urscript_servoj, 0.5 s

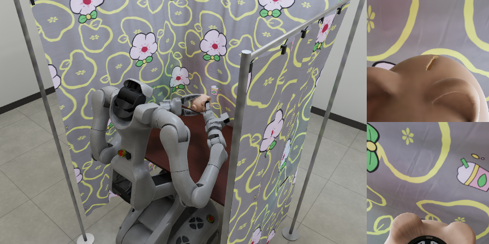R joints -95 -29 9 -135 106 -32 -4, 487 -46 288, 72 69 7, 31 -23 -92, 1. L joints 103 -10 2 -149 -112 28 42, 469 10 278, 84 -54 -7, 18 15 97, 102. Camera -807 -933 1236, 63 53 -56, 64 -77 0
servoj([-1.6583, -0.5026, 0.1507, -2.3586, 1.8528, -0.5508, -0.0733]) # right
rq_move(254) # right
servoj([1.8057, -0.1672, 0.0296, -2.5994, -1.9540, 0.4941, 0.7343]) # left
rq_move(38) # left

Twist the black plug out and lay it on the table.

servoj([-1.5478, -0.5050, 0.0317, -2.0507, 1.3094, -0.3951, 0.6483]) # right
rq_move(255) # right
servoj([1.8068, -0.1671, 0.0293, -2.5969, -1.9542, 0.4930, 0.7391]) # left
rq_move(123) # left
